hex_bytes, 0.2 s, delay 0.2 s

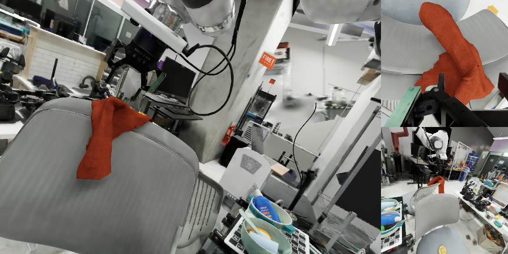R -148 96 477, -20 98 -5, -98 -20 -7, 71. Camera 507, 10 23 97, 92 -40 0

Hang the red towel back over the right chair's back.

7FF7FD892803801808325
